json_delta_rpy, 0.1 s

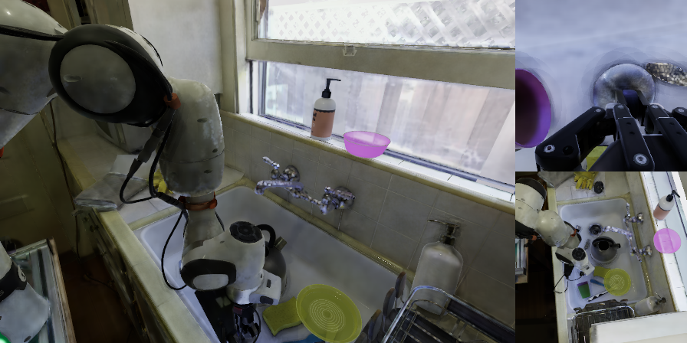R 407 -211 -140, -4 1 -100, 11 99 0, 15. Camera 173 -534 559, 58 67 -47, 76 -65 1

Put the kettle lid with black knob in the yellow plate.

{"arm": {"grip": 0.00}}
